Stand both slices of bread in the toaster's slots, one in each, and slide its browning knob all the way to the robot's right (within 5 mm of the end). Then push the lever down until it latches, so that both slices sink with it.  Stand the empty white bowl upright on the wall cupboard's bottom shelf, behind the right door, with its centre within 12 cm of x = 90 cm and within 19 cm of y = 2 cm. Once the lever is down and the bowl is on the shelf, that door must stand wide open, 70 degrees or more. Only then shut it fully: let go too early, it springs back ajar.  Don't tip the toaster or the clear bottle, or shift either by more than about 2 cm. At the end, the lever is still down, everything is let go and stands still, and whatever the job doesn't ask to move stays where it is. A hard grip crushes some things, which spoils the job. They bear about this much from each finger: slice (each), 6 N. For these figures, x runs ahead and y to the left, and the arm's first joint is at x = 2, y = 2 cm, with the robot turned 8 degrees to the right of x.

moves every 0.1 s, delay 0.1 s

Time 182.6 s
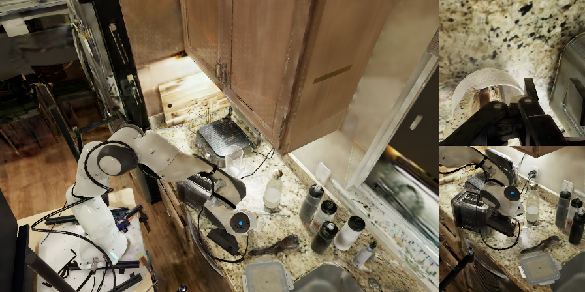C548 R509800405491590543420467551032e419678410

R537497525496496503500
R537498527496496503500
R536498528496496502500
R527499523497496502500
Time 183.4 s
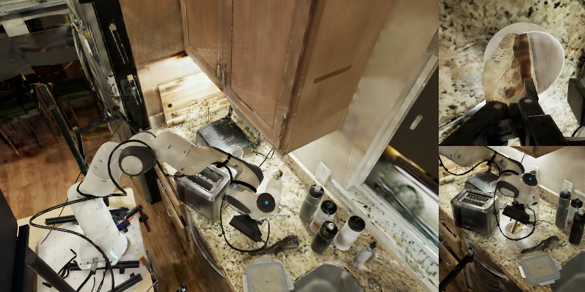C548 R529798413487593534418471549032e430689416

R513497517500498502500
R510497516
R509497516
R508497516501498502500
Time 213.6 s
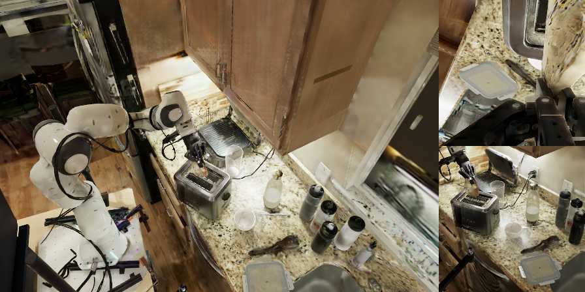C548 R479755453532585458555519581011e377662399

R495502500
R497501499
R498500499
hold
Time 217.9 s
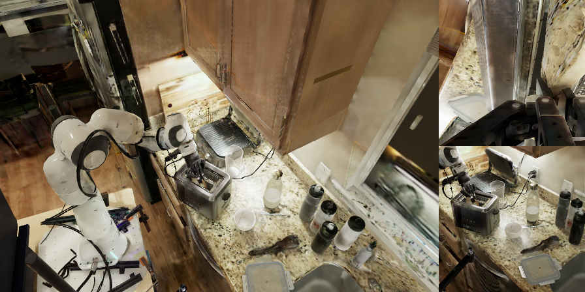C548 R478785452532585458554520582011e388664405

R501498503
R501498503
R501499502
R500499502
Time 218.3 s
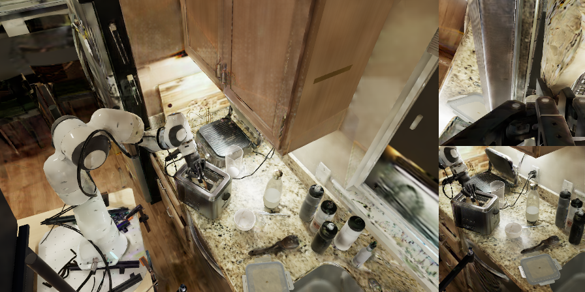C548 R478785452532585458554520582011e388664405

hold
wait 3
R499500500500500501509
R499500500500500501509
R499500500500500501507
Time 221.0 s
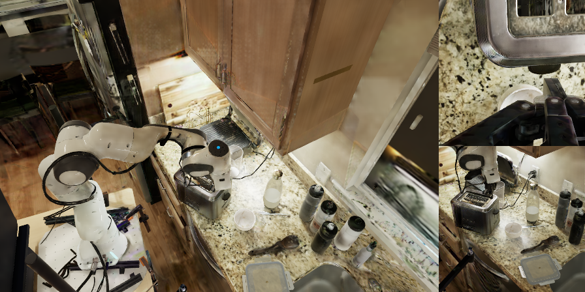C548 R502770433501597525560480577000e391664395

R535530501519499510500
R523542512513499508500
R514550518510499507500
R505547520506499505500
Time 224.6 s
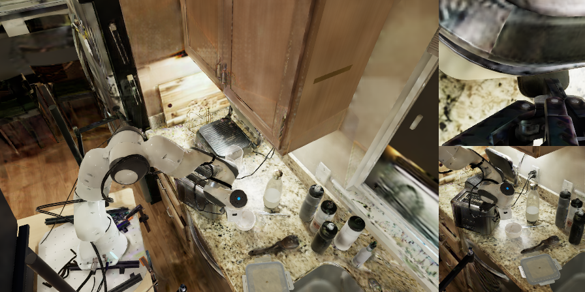C548 R509812440490587548565469569000e423679405

R500526500
R500526500
R500526500
R499526500
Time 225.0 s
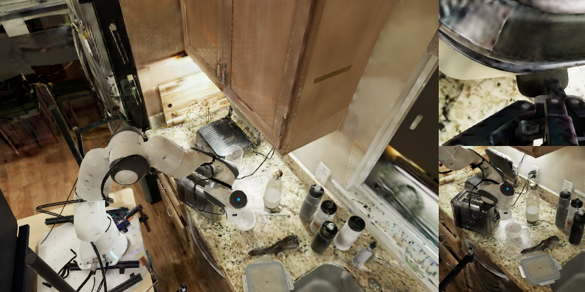C548 R509812440491587549565468569000e423679405

R499526500
R499526500
R499526500
R499526500
R499526500
R499526500
R506506495
R513485491
R516464487495494497500
R517443485492491494500
R510425486486486489500
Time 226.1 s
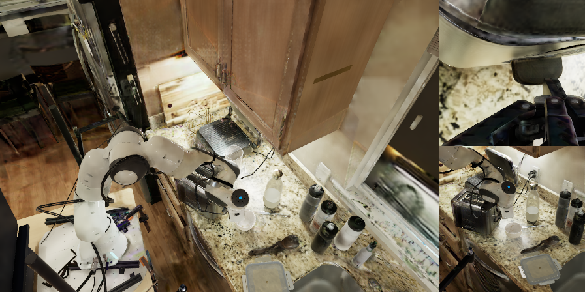C548 R512809438492588546562468572000e421678405

R502414488481483486500
R494410492478481483500
R489411493477480481500
R483416496479480481500
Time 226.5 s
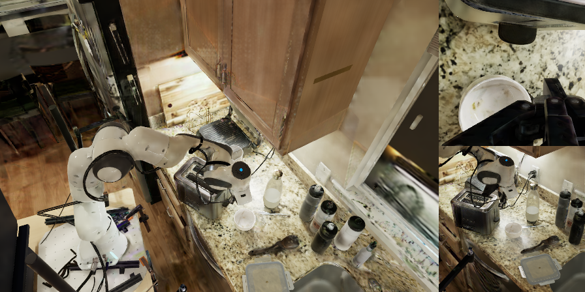C548 R517786435500596527543475587000e410671402

R480421497480480480500
R476425505484481480500
R473427513487480481500
R468429525492480482500
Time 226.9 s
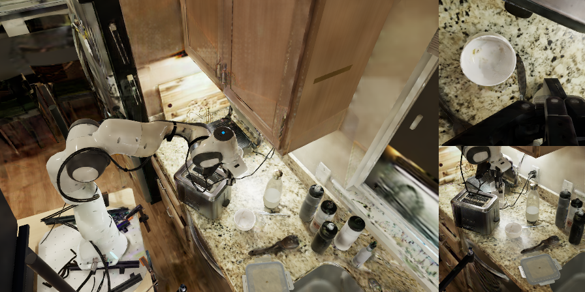C548 R514762438515598510518487598000e393665397

R465430532494480483500
R463431537496480484500
R462432540497479484500
R462433540498478484540
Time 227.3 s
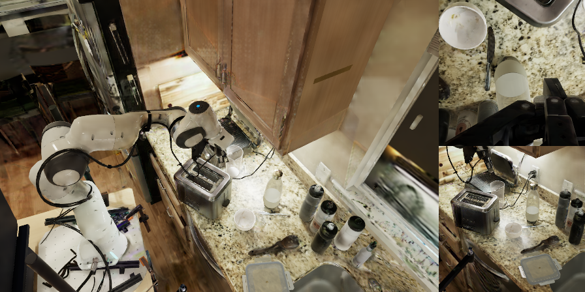C548 R505740452530595510496491599000e379662392

R463433539497477484540
R465434539497477484538
R468434540497478484529
R472435543497480484520
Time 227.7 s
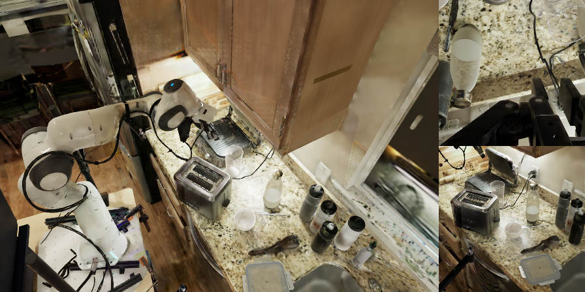C548 R494720468542589518473493596023e369662387

R477435545498482485511
R484438549499485486500
R489441551499488486500
R496445555500492487500
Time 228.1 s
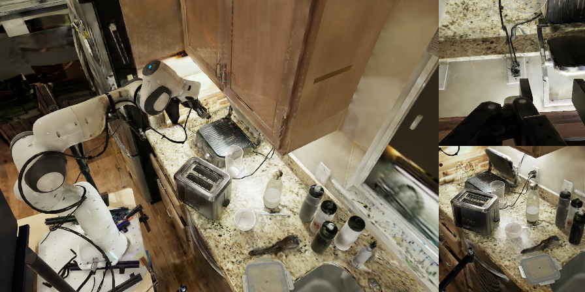C548 R485702484550582528456496590039e365663385

R501449559502495488500
R506452564503499490500
R509454566504501490500
R512467548503502493500
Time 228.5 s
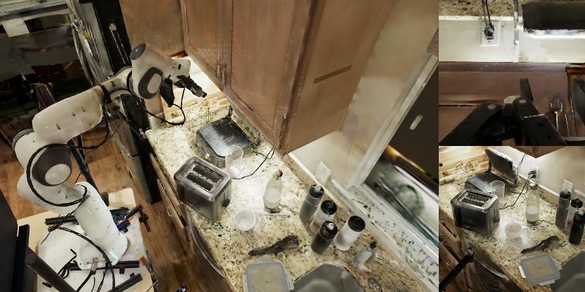C548 R481687502558574534450499587039e368662389

R514480528501502496500
R516489511
R515492501499502498500
R513493498499502498500
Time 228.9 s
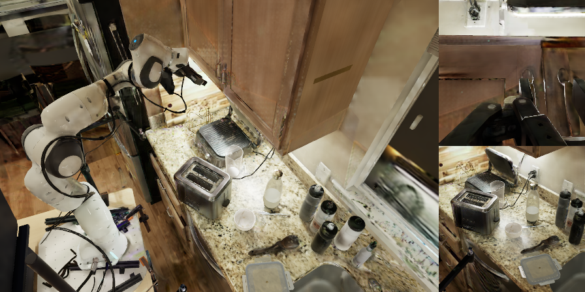C548 R482682512560571536449498586039e372662395

R512493497499502498500
R510495497
R506498498
R503500499
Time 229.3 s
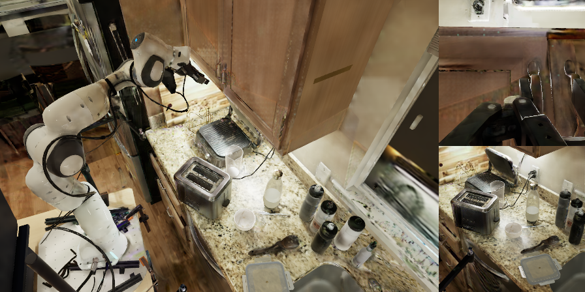C548 R484680511562570536450499587039e373662395

hold
hold
R498501499
R498501499
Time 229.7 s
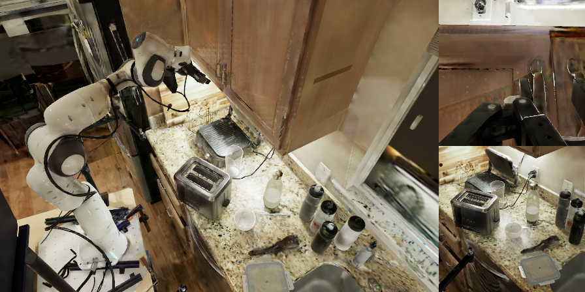C548 R485680511562570535451500587039e374662396

R498500500
R498500500
hold
hold
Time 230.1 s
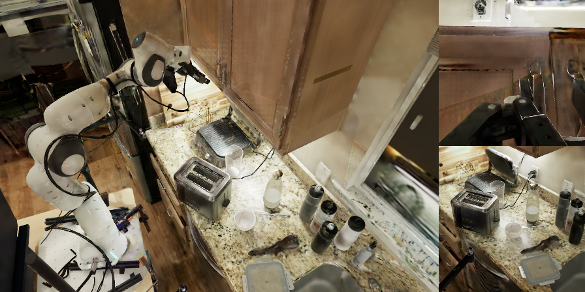C548 R485680512562571535451500587039e374662396

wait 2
R512503507
R525506514
R525506515
R530508520
R530507523
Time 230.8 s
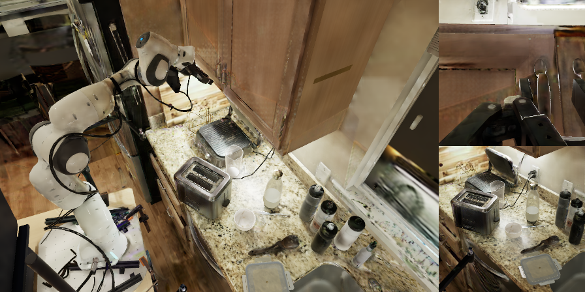C548 R489682513562571534452500588039e377662399

R529505523
R522502519
R519501518
R517500516
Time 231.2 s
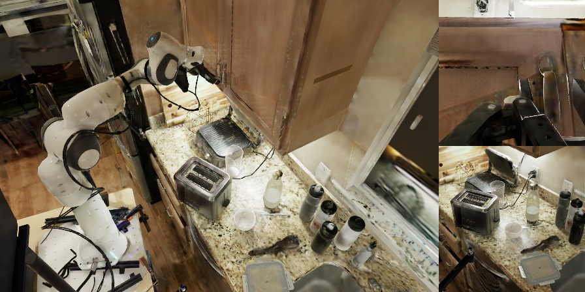C548 R496684517561572533452500588039e383663403

R516499516
R514499514
R512500513
R511500512
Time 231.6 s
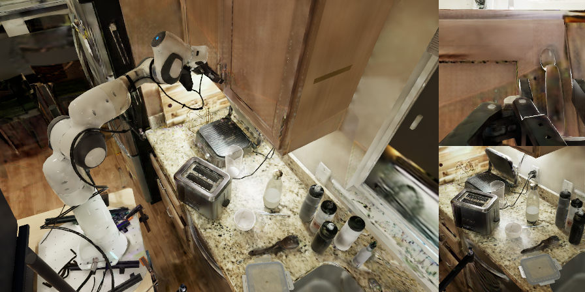C548 R500685519561572533452500588039e387664406

R511500512
R511500512
R511501512
R508500510
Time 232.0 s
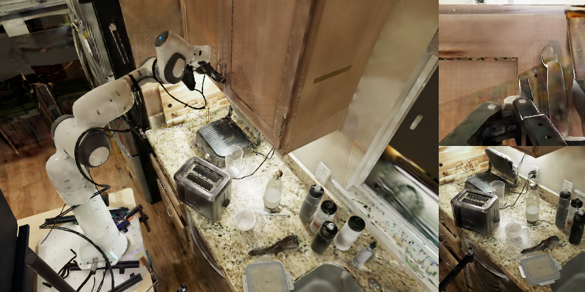C548 R502685520561572533453500588039e389665408

R506500509
R504499507
R503498507
R502498506
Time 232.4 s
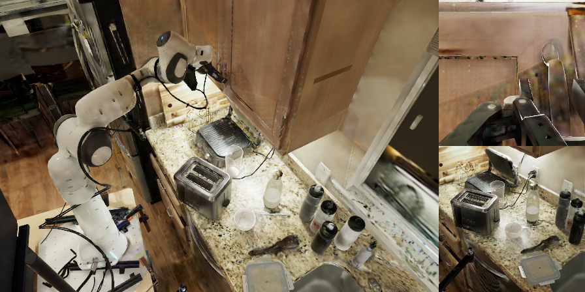C548 R504686521561572533453500588039e390665408

R502498506
R502499506
R502500505
R501500503
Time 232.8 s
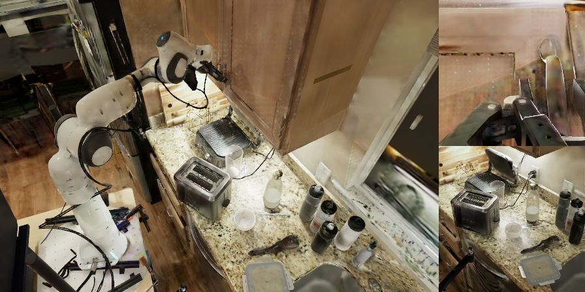C548 R504685522562571534452499588039e390665409

hold
hold
hold
R500500499500500500460
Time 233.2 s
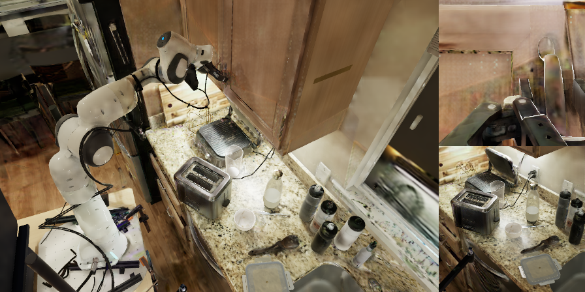C548 R504685523562571535451500587039e391666409

R500500499500500500460
R500500499500500500462
R500500499500500500472
R500500499500500500481
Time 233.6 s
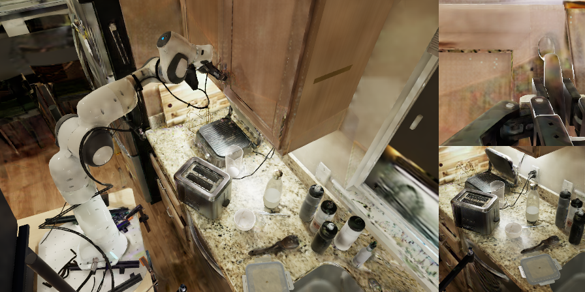C548 R504685523562570535451500587017e391666409

R500500499500500500484
R500501499500500500484
R500500499500500500484
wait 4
R495501496500499501490
R491501493499497501490
R481501485499494501490
R471501478499491502490
